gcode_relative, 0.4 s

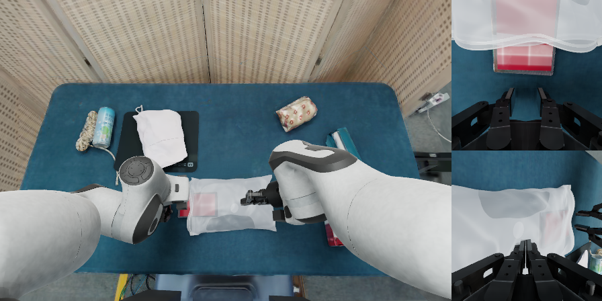R 366 -57 61, -5 68 -73, -4 73 68, 1. L 350 191 32, -3 1 -100, -99 -10 2, 30. Camera 199 -6 854, 39 2 -92, 4 -100 -1

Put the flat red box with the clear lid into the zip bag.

T1 G91 G1 X0.0 Y0.0 Z0.0 A0.0 B0.0 C0.0 S0.3
T2 G91 G1 X3.3 Y-43.2 Z-0.4 A0.2 B-0.1 C0.2 S29.7
